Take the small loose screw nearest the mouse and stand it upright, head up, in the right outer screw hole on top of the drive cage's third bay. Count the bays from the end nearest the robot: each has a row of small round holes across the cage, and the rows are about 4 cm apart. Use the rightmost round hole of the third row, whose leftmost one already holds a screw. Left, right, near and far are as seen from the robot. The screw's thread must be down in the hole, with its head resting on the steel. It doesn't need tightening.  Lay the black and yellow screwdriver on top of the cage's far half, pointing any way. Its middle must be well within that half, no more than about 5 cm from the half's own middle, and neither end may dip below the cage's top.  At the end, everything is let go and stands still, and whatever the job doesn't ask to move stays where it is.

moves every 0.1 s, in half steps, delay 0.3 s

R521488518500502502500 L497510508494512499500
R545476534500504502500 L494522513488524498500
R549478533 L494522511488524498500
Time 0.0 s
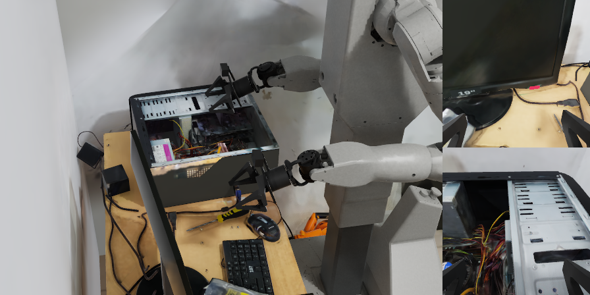C538 R490794688409540486485500599090e648778707 L509785566407533484484501599090e665779596

R552482529500504500500 L497526506487522496494
R553478532498504500500 L494522511487526496494
R547476533500504502500e549466525 L494520511489524496500
R551480533500504500500e554460526 L493520507486524498500
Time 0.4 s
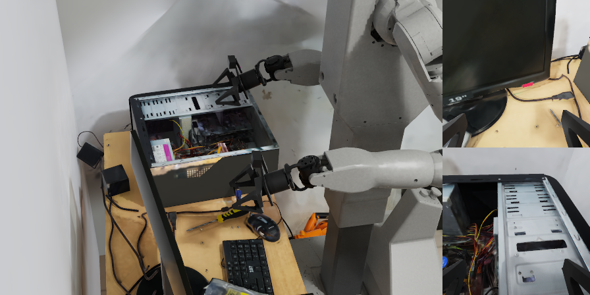C538 R497790695408538489487499599090e655774709 L508788568406533494496507600088e666778588

R555478534500504500500 L492520509486526498500
R549478535 L494520509488524498500
R549478531500504500500 L495518503488522498494
R553476532498506502500 L494520509486526498494
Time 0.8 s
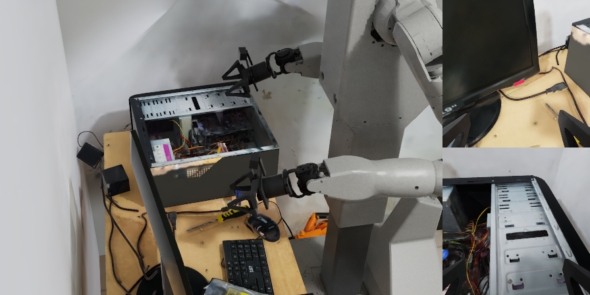C538 R505785701407537491490499599090e664768712 L506791571406534507513515598083e666777577

R547478531498506502500 L496520510489524496500
R551482531498504500500 L495518503486522498500
R553478536500504500500 L495516505486526498500
R547478533 L495516507489524496500
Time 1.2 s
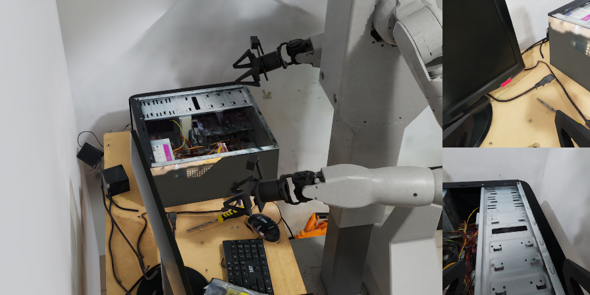C538 R514779709406535494493499600090e674760713 L505795574409536521530522593077e664776565

R529492511 L493516503486524498495
R510500500 L493520505484530499495
L494526511482536497495
Re501502484 L491522503480536497500
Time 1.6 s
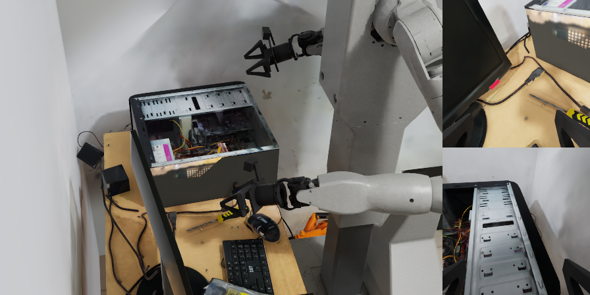C538 R523775716406534496496498600090e682752713 L504798576414539533545529584076e660773554

Re501502482 L488516500480534497500
L489516502480534499500
L491518503480534499495
L491520503482534497495
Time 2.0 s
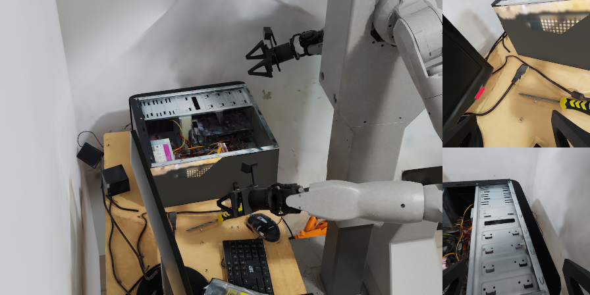C538 R523775715406535496495499600090e683751712 L504802580425545548565537567071e653770542

L490518500482534497500
L486514500480534499500
L488514500480534499500
L487514502482534499500
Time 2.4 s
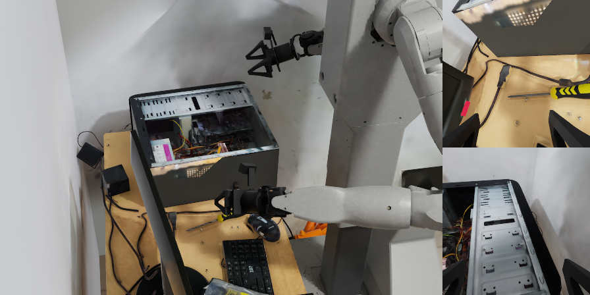C538 R523775715406535496496500600090e683751711 L503806583439553559580543543065e643767532

L486514502482534499494
L486514502482534499494
L486512502482532499494
L484512499482532499500
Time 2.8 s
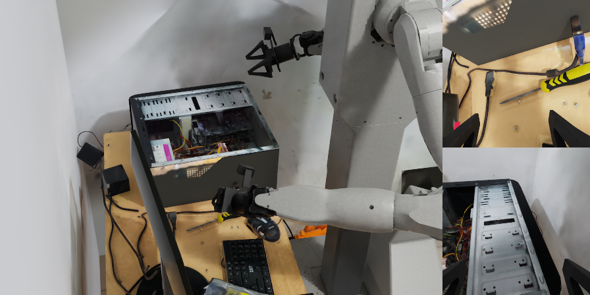C538 R523775715406535496496499600090e683751711 L502810586456562566588545516064e632765526

L486516502482534497500
L485516504482534497500
L483512505484532499495
L482512509484532499495
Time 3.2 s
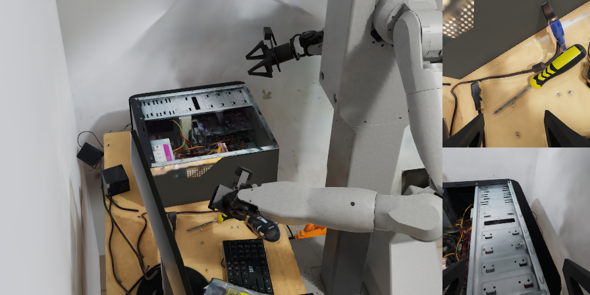C538 R523775715406535496496499600090e683751711 L502815588475571566589544487057e620764524

L484516511484534499495
L484516511484534499500
L484514511484532499500
L484516511484532499500
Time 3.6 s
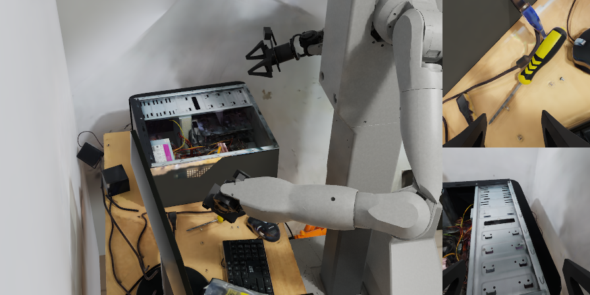C538 R523775715406535496496499600090e683751711 L501819589492579560583539460051e609764525

L483518513484534497494
L483520515484534497494
L481518515486532500494
L483514515488526500500
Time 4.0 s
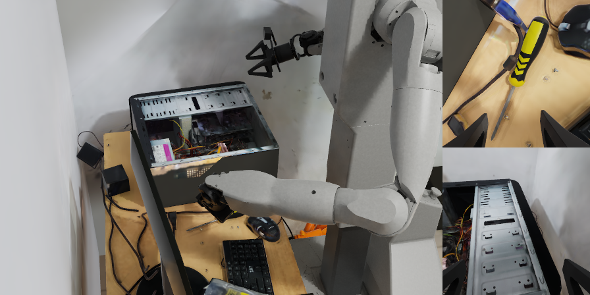C538 R523775715406535496496499600090e683751711 L500823591507586550570531436048e598764529

L488512510490520498500
L493512507492516499500e462482497
L493512505492514499500e463478492
L488506500492512501500
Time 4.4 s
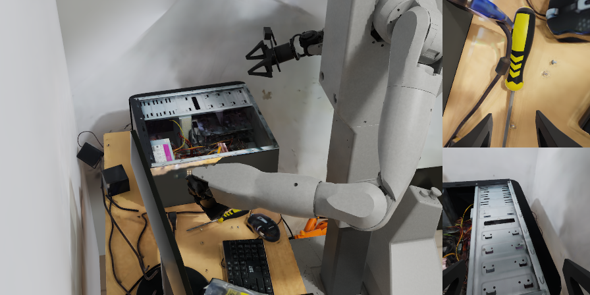C538 R523775715406535496496499600090e683751711 L498827594518590539555524420041e588764533

L483504493492510501500
L490508500492512499500
L497508506496508499500e476484496
L499502508e483484491
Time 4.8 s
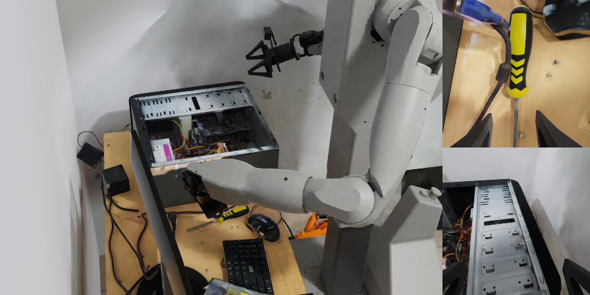C538 R523775715406535496496499600090e683751711 L497830596522592532546519413041e582762534

L495496495
L493494484
L496498489
L501500494
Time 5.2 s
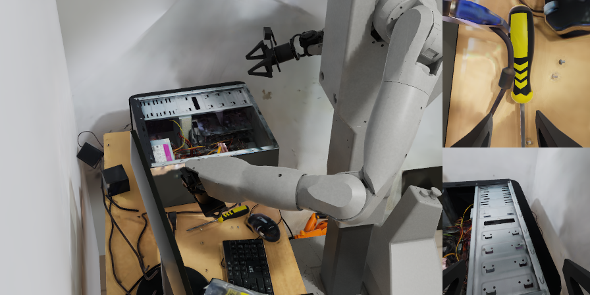C538 R523775715406535496496499600090e683751711 L497832599525592530540518410041e578761534

L501500496
hold
hold
hold
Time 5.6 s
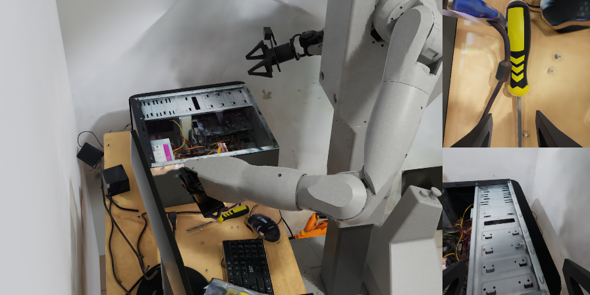C538 R523775715406535496496499600090e683751711 L496831597524593529541518411041e578760534

hold
L506514503500500500492
L511526506500498500492
L513530506
L519528507e501496496
L513522506e495492493
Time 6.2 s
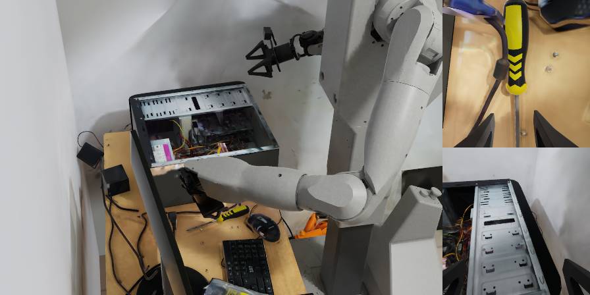C538 R523775715406535496496499600090e683751711 L496832597523593529541517411035e579760534

L506516503
L496508501
L499510504
L505512509
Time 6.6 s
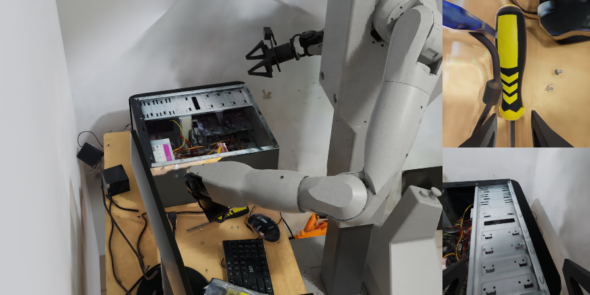C538 R523775715406535496496499600090e683751711 L500838599525593529542517411032e580761533

L505510505e492492497
L504508503e491492494
L502504500
L494496499
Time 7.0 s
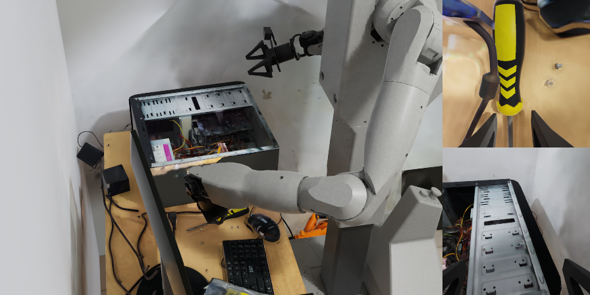C538 R523775715406535496496499600090e683751711 L499839598523593529542517411032e579760533

L494496499
hold
hold
hold
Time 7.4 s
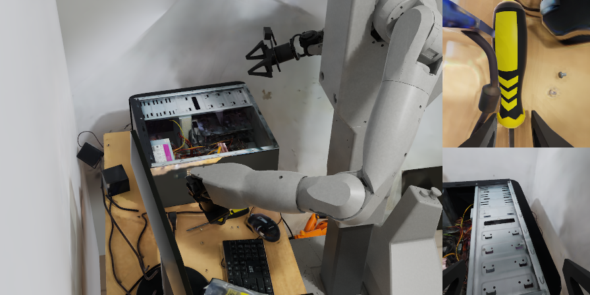C538 R523775715406535496496499600090e683751711 L501840599524593529542517411032e579760533

hold
L500502502
L501504506
L501506506
L503508507
L503510505
L505510505e490492496
L505510507e489490494
L502506502
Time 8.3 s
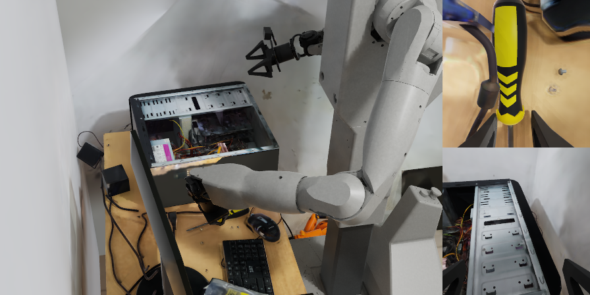C538 R523775715406535496496499600090e683751711 L500840598524593529542517411032e578760533

L500504502
L504508503
L504510503
L504512503
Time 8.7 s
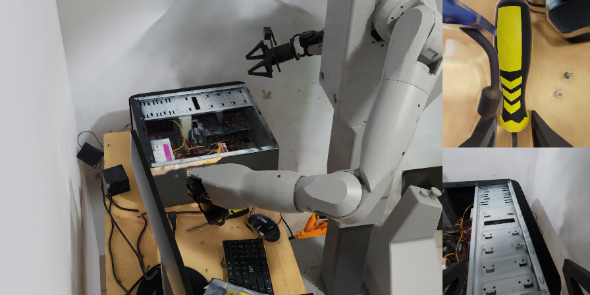C538 R523775715406535496496499600090e683751711 L500842600523593529542517411032e577759533

L500500500
L500500500
hold
hold
hold
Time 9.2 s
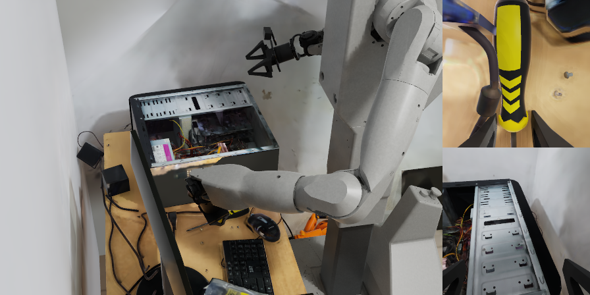C538 R523775715406535496496499600090e683751711 L500842600524593529542517411032e577759533

L508502501
L514504502
L512504502500500500468
L508502503502502500468
L506502501502500500476
L506502499500500498476
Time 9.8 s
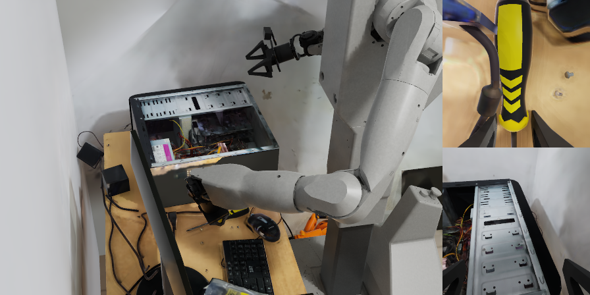C538 R523775715406535496496499600090e683751711 L500842600523593529543517411029e577759533

L506502501500500498476
L506502503
L504502503
L504502501
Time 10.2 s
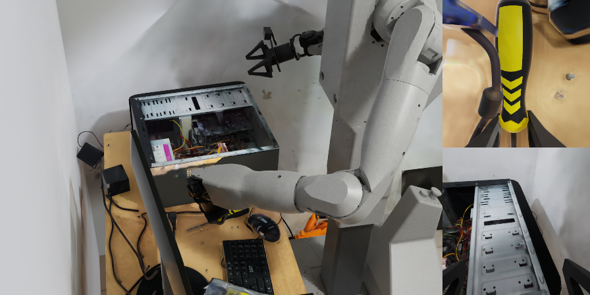C538 R523775715406535496496499600090e683751711 L500842600523593530543518411025e578759532

L504502501
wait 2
L501498492
L499496482
L496494475
L493490468
L493470468
L492452466e496464463
L489440470e495458459
L480432466
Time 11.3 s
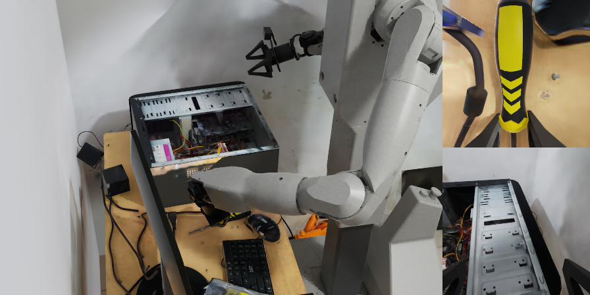C538 R523775715406535496496499600090e683751711 L502841597525592530543517411025e579757530

L479452478
L485476491
L492492497
L494494501
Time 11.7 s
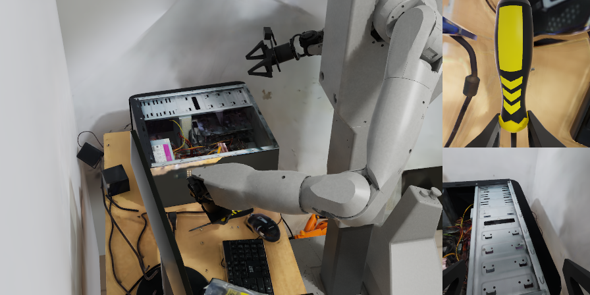C538 R523775715406535496496499600090e683751711 L502833591525592530543517411025e579752524

L495496503
L498498502
hold
hold
hold
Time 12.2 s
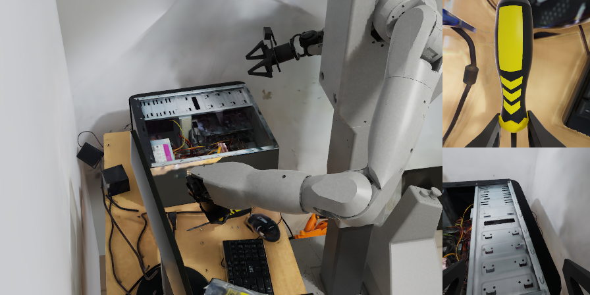C538 R523775715406535496496499600090e683751711 L501831590524592529543517411025e579751522

L499454504505498507490
L499408508510494514490
L498382510513492518490
L497386491509490518490
L500394502509490516490
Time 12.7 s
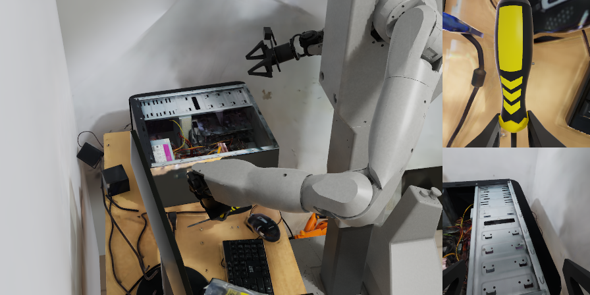C538 R523775715406535496496499600090e683751711 L502826593522592532543520412025e580750521

L499396516511492516490
L488412549511494516490
L479428575512494514490
L475460585510498512490
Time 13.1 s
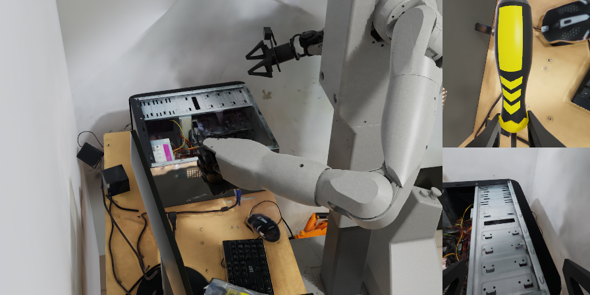C538 R523775715406535496496499600090e683751711 L501803594508591540546532417025e585743513

L477480585507500507490
L475492577503498507490e467538549
L473494576505500507490e469538551
L475496577505500505490
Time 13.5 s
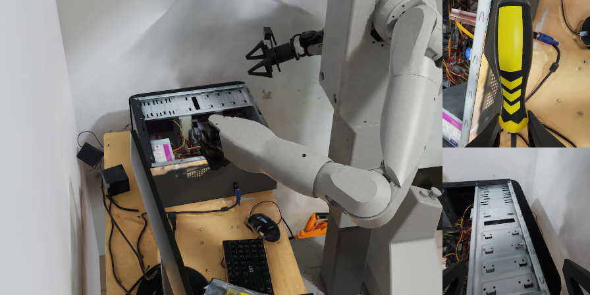C538 R523775715406535496496499600090e683751711 L497791607498589546545542421025e583743514

L479502575506498503490
L477500573503498505490
L477498575505498505490
L475494577505500505490
